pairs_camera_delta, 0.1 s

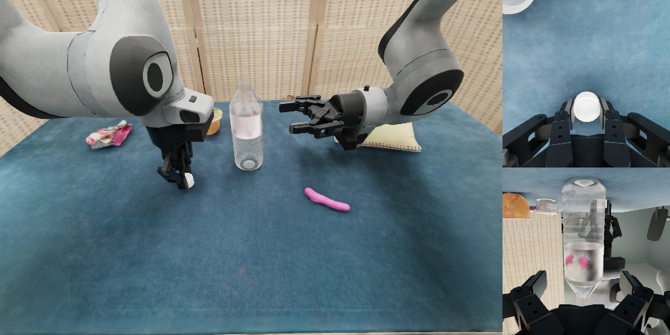R 78 -110 492, -99 13 -7, 14 66 -74, 85. L -150 22 507, 3 75 66, -8 66 -74, 29. Camera 375, -3 -74 -67

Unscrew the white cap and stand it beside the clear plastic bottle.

R: position x=+9 y=+7 z=-10 rotation rx=-0.4 ry=+4.0 rz=-1.1 | L: rotation rx=+0.0 ry=-0.2 rz=-0.1 grip=+18
